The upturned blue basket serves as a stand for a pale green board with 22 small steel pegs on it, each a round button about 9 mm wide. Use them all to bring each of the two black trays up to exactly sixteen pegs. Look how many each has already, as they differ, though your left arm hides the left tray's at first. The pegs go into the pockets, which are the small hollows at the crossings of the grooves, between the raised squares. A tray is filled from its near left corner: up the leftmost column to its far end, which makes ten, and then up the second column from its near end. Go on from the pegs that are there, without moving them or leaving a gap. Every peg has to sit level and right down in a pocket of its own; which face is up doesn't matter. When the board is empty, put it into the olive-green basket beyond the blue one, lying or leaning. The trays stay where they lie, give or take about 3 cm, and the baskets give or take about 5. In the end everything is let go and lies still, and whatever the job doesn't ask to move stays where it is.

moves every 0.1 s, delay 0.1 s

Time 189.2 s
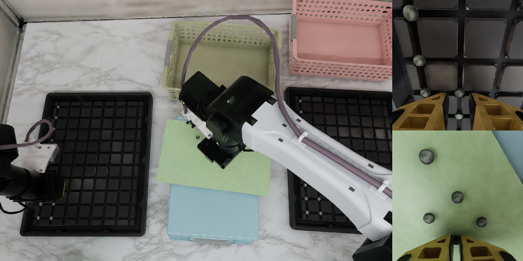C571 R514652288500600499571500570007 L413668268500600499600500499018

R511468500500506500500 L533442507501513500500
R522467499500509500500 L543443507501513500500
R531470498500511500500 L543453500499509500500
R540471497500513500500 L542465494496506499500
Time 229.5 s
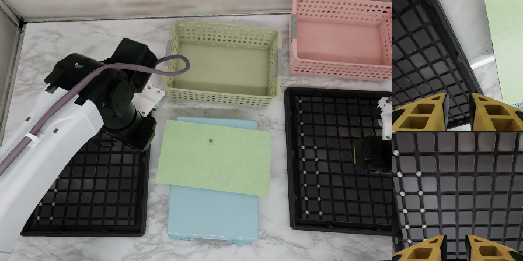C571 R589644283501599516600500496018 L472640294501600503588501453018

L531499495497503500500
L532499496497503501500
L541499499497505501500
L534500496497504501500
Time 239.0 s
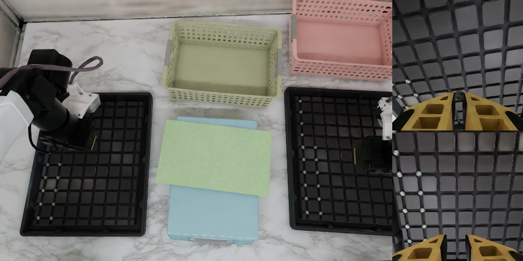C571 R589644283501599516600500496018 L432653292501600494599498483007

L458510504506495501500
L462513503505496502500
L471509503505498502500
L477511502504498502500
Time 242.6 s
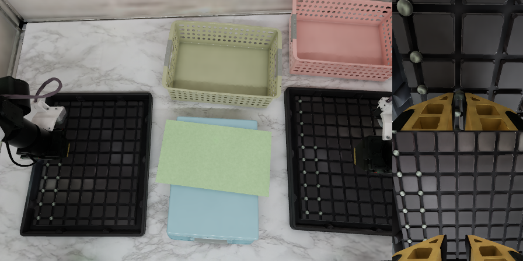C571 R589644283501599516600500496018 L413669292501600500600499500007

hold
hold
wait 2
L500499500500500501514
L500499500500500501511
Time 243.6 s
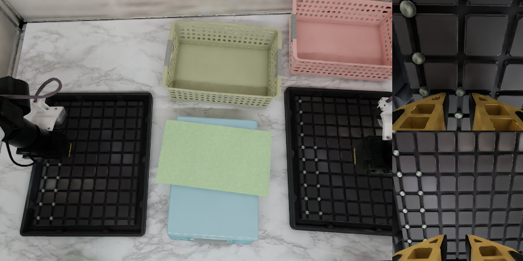C571 R589644283501599516600500496018 L412669292500600500600500500018

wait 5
L501491500501499495521
L501484500502498491521
L506470500503498483512
L511456500504497477500
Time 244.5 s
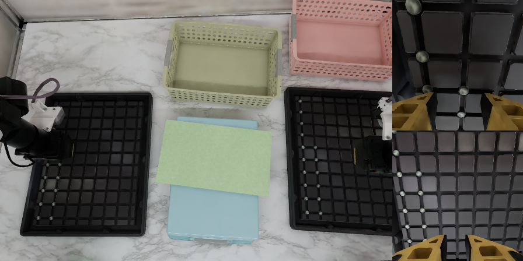C571 R589644283501599516600500496018 L411668292503600500600497502038

L521447501506498473500
L530444497506499470500
L541445492506499468500
L546446491506499468500
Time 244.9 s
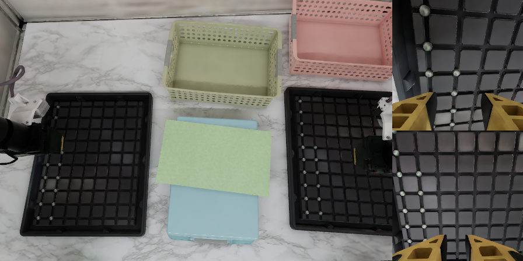C571 R589644283501599516600500496018 L414657293524597505597476506039

L552451491507498467500
L555454492507498467500
L557461492508497467500
L560468489506496466500
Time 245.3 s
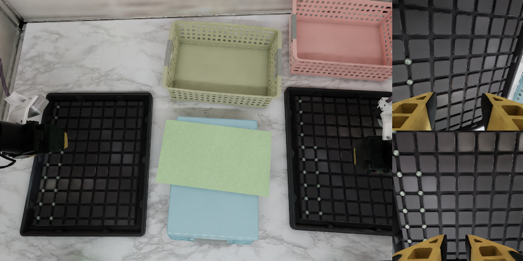C571 R589644283501599516600500496018 L425648291547587512588452505039

L562475488505495466500
L562478494507495466500
L561480499509495467500
L558482503511494467500
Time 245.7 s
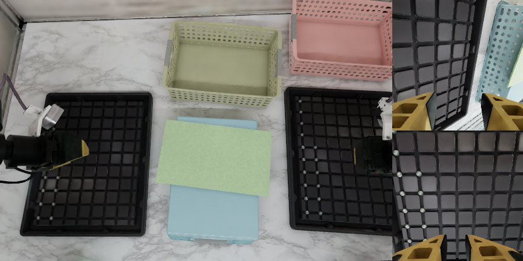C571 R589644283501599516600500496018 L441648285568572514571431509039

L555484506512493467500
L553486508512493467500
L548487512513494467500
L542486515513495469500
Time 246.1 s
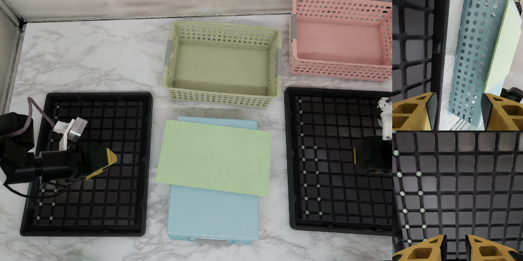C571 R589644283501599516600500496018 L457652282583552521551415511039

L533483517513496474500
L527480518514497476500
L522478517514498478500
L520479514513499479500
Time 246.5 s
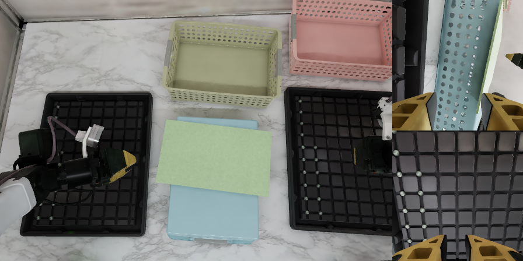C571 R589644283501599516600500496018 L465655284589536529534407511039

L517480512512501482500
L515481510511502484500
L513480509511503487500
L513481506510504488500
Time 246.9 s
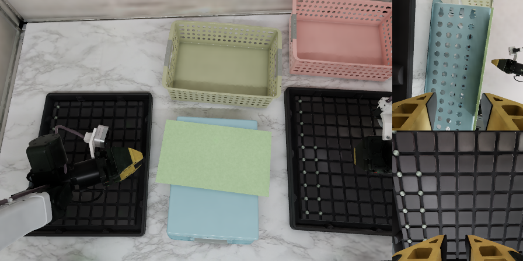C571 R589644283501599516600500496018 L469656287591524535522403509039

L513482504510505490500
L513484502509505490500
L510484499509505492500
L508483498508506494500
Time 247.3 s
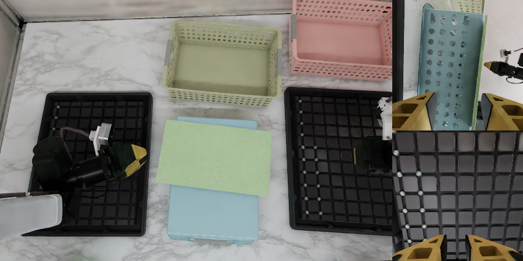C571 R589644283501599516600500496018 L471656289592517536516402508039

L506482497508506496500
L506484496508506497500
L506486495507506497500
L506487495507507497500
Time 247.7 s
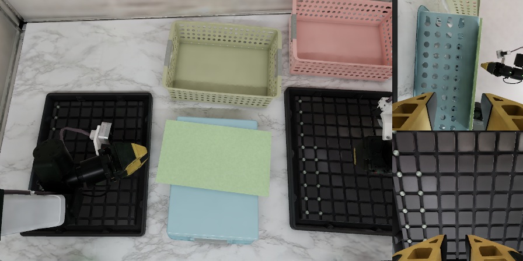C571 R589644283501599516600500496018 L471655289592515537514401505039

L505489495505506498500
L503493496503504499500
L502495499502502499500
L501496501
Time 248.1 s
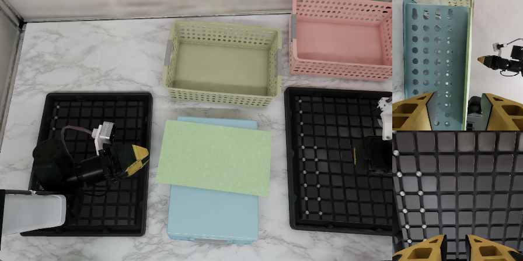C571 R589644283501599516600500496018 L473653288594512532512401501039

L500497502
L499499502
hold
L499499502
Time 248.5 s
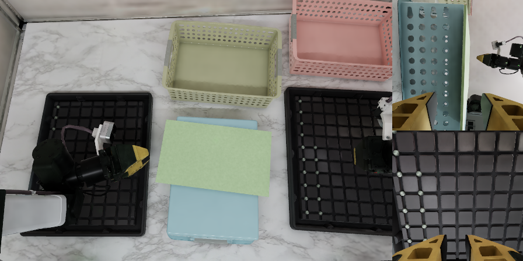C571 R589644283501599516600500496018 L473652288594511532512401500039

L499499502
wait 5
L506501503
L513502505
L513502505
L512505508500498501495
L509509510499496501495
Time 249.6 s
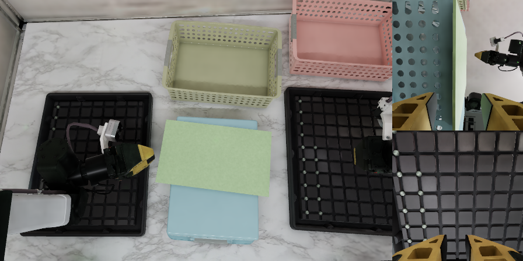C571 R589644283501599516600500496018 L477650288595510529511401497037

L510511510498496502500
L509511509498496501500
L508510509498496501494
L507510509498496501494
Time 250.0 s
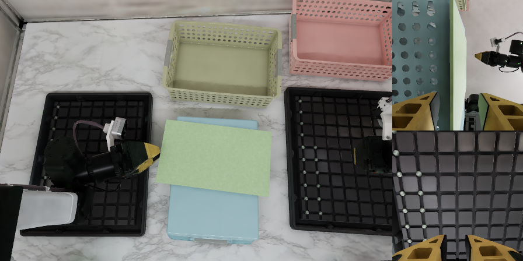C571 R589644283501599516600500496018 L480651289595510529511401498032

L507510509498496502500
L506509508499496502500
L505510507498496501500
L502511506498496501494
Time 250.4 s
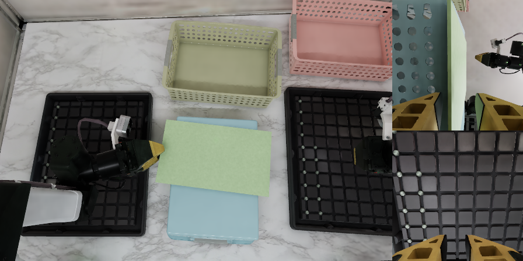C571 R589644283501599516600500496018 L482650290595510529511401497029

L501511506498496501494
L500510506499496501500
L500509505499496501500
L500510505498496502500
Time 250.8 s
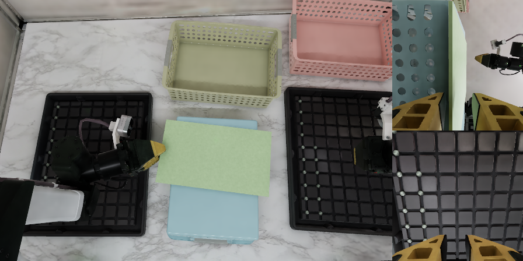C571 R589644283501599516600500496018 L482651290595510530511401497023

L500510504498497502500
L500509503498497501477
L500508502498498501477
L500504501500499501492
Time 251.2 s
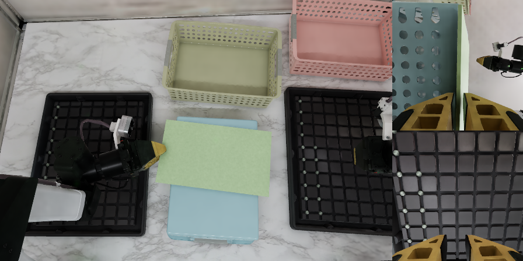C571 R589644283501599516600500496018 L483652291594510531511401499004

L500503501
L500503501
L500503501
L500503501
L499503501
L499503501
L499503500
L499503501
L499503500
L499503500
L499503500
L499503500
L499503500
L499502500
L499502500
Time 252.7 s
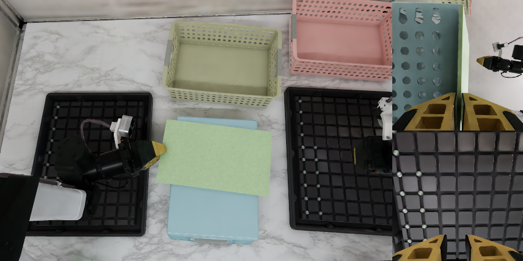C571 R589644283501599516600500496018 L483652291594511531512401499004

L499502500
L499502500
L499502500
hold
L499502500
L499498500
L499494500
L499486500500499499496
L499479500499499496496
L499469501498499493496
L499459500498500491496
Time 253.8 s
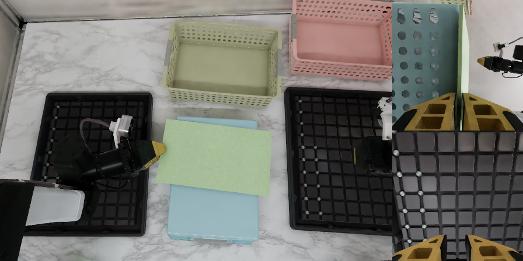C571 R589644283501599516600500496018 L483651291594511532512401499004

L500450500498500488496
L500445499498501487497
L500444497498502489498
L501438494500504490498
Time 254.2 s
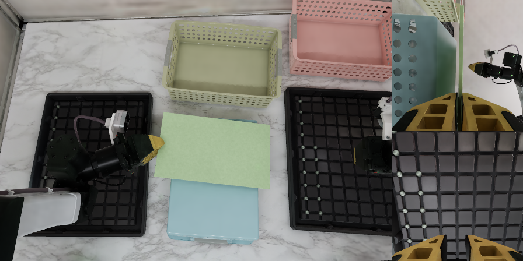C571 R589644283501599516600500496018 L482644293593508537508400502003

L501439492501505491498
L502447493499506493498
L502460493497506493498
L502466493496506494498
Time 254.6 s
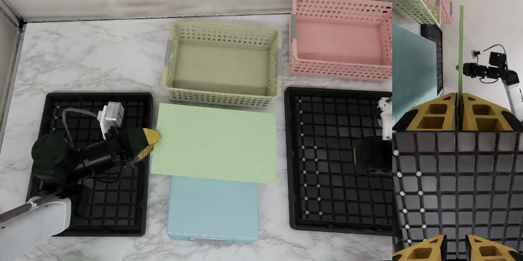C571 R589644283501599516600500496018 L482632293593505537506400498003

L502472492497506494498
L502472493498506494498
L502472493500506494498
L502471494501506493498
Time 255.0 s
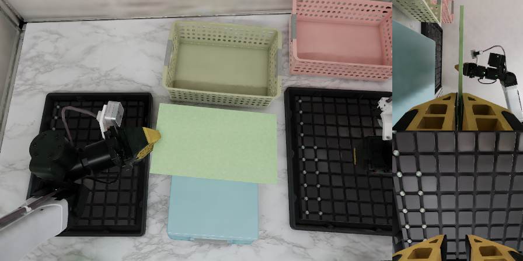C571 R589644283501599516600500496018 L482633293593507537506400503003

L502469494502506493498
L502469494502506493498
L502471494503505494498
L502477493502506495498
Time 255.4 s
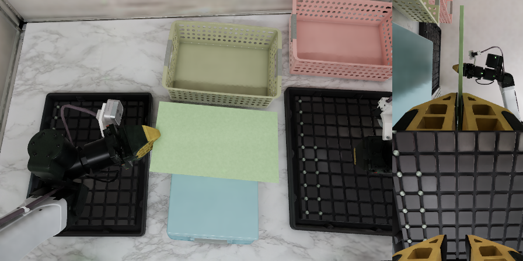C571 R589644283501599516600500496018 L482629293593504537504400501003

L502485493500505496498
L501492495499504497498
L501496496498502498498
L500498498
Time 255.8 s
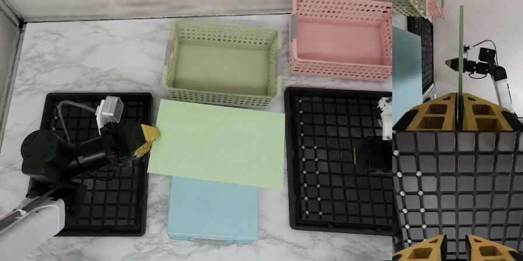C571 R589644283501599516600500496018 L483625291595501532501400500003

hold
hold
hold
hold
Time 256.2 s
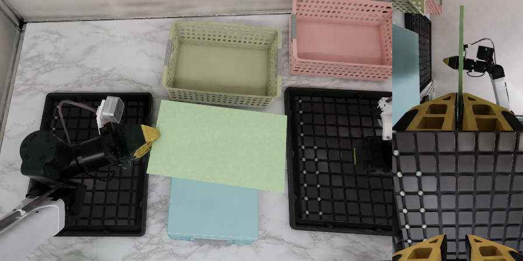C571 R589644283501599516600500496018 L483624291595500531500400501003

hold
L499502501
L500502501
L500502501
L500502501
L498502510
L498502519
L497502534500498500498
L496506544
L496509536497498500498
L497509536497499500498
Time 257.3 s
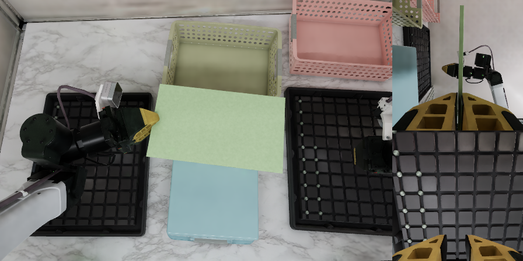C571 R589644283501599516600500496018 L482623302594500534500400499003

L497508538497499500498
L497509534497499500498
L496512536495499502498
L496514537494499503498
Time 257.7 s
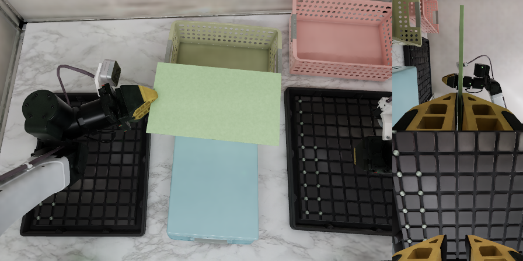C571 R589644283501599516600500496018 L481621312594498535500400496003

L497515534494500503498
L496519536494499505498
L496523538493499506498
L497522533493500506498
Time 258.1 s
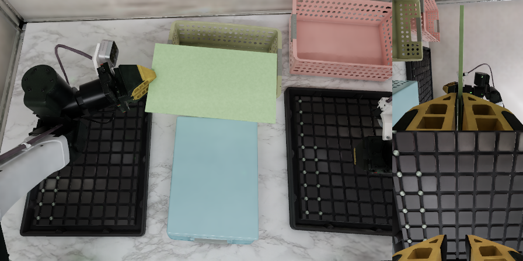C571 R589644283501599516600500496018 L480620323593501536503400495003

L496523536493500507498
L496526538493500508498
L497526533493500507498
L496528534493500508498
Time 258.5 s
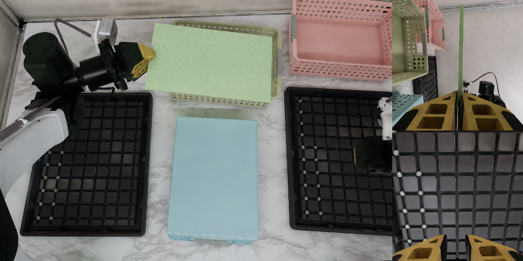C571 R589644283501599516600500496018 L479618335593506537509401493003

L495529536492500508498
L495528533493500507498
L494529535493499508498
L494532537492499510498
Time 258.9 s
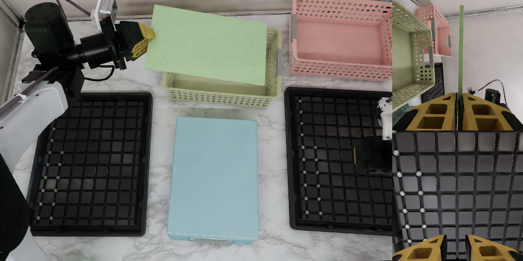C571 R589644283501599516600500496018 L478619345592511536515401492003

L496531533492499508498
L495544528492499510498
L495558522491499511498
L496568517492499511498
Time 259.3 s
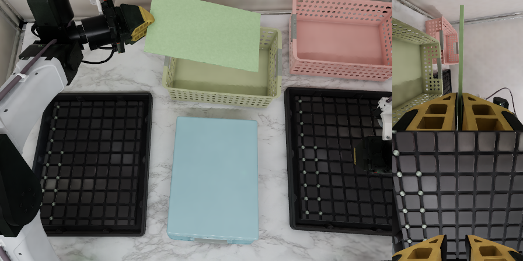C571 R589644283501599516600500496018 L478621355591518538523403491003

L496571510492499511498
L498565502492500510498
L499549501494501507498
L500542500495501506498
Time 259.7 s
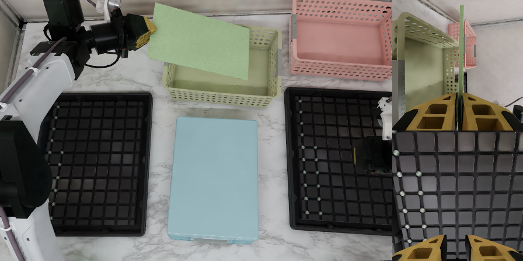C571 R589644283501599516600500496018 L476635358588528539532405495003

L500537500497501506498
L500536500497502506498
L500537499496502505498
L500537499495502505498
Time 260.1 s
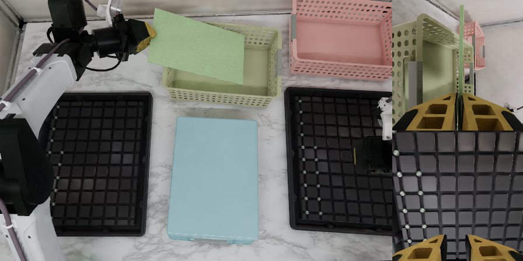C571 R589644283501599516600500496018 L476638359586531540537407493003

L501535498494501504498
L501534498494501503498
L502533497495502502498
L503533497495502501498
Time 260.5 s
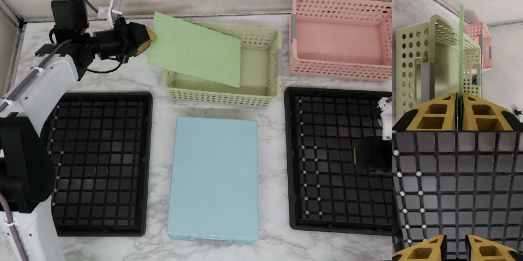C571 R589644283501599516600500496018 L475641359585534540540408494003

L503532496494502500498
L503530496494502500498
L503529496494502500498
L503528496495502500498
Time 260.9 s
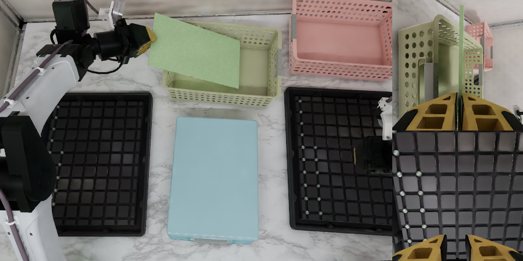C571 R589644283501599516600500496018 L475642359585534540540408494003

L503528496494502500498
L503525496495502500498
L503516496497502500498
L503505496
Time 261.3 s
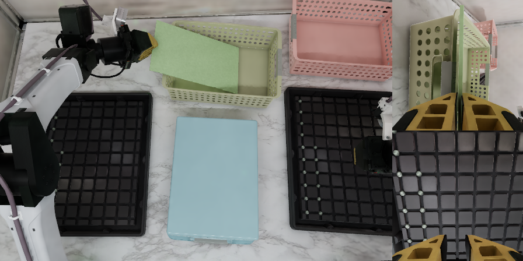C571 R589644283501599516600500496018 L475648359585536538540408496003

L502502496
L502502497
L502502497
L502502497
L502502497
L502502497
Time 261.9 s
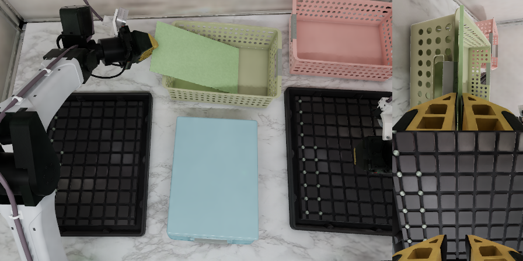C571 R589644283501599516600500496018 L475649359585536538540409496003

L502502497
L501501498
hold
L500501499499500500522
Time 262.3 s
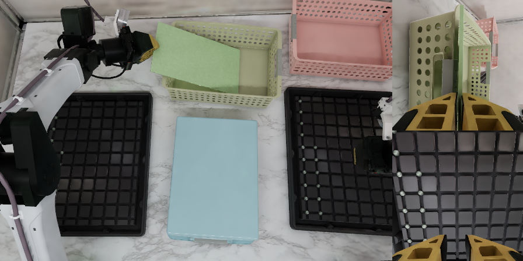C571 R589644283501599516600500496018 L476649358585536537540408497003

L500501499499500500522
L500501500499500500516
hold
hold
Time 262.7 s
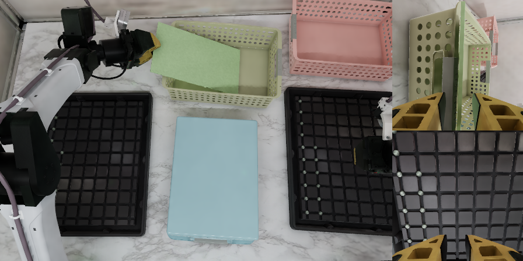C571 R589644283501599516600500496018 L476649358586536536540408498024

hold
hold
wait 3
L499499501
L499498502
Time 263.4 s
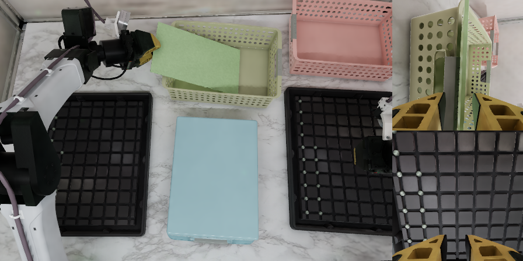C571 R589644283501599516600500496018 L476650358586536536540408498024

L499498501
L499498501
L499498502
L499498501
L499497501
L500498501
L499498501
L497498500
L495497499
L491496498
L488495496
L484493493
L479491491
L472483488501500499509
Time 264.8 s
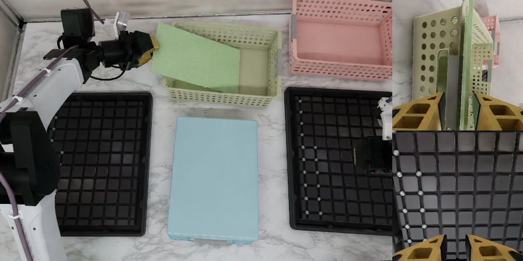C571 R589644283501599516600500496018 L474650357585537536541409499024

L469476484501501499509
L467461480501501499518
L466448479502501499514
L477450482503502499508
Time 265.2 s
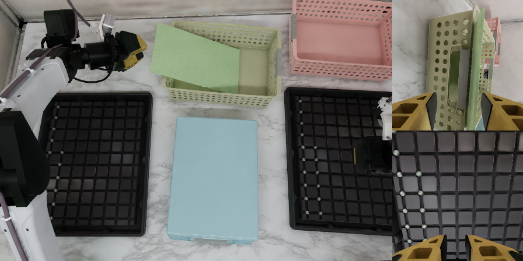C571 R589644283501599516600500496018 L464648355585539537541409502046

L489458486504502499500
L498469490504503499500
L502476491504503498500
L502477492504502498500
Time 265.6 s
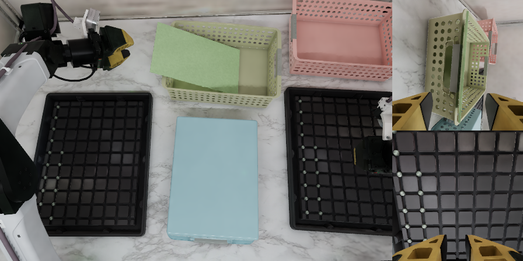C571 R589644283501599516600500496018 L460643353584539537541409502046

L501476494504502498500
L501478494504502499500
L500484495503501499500
L500494497
